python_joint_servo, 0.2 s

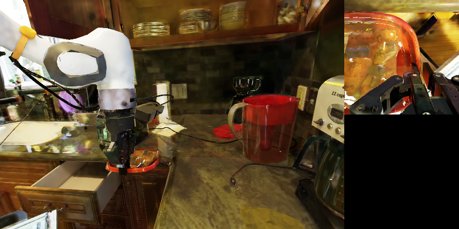R joints -18 -39 25 -162 13 121 -143, 308 13 341, -8 -8 -99, -68 -72 11, 10. Camera 214 -393 606, 51 81 -29, 83 -55 -6
arm.servo_j([-0.321, -0.687, 0.430, -2.824, 0.220, 2.118, -2.499])
arm.gripper.move(0.010)

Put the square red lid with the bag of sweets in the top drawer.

arm.servo_j([-0.218, -0.802, 0.448, -2.867, 0.266, 2.035, -2.431])
arm.gripper.move(0.000)
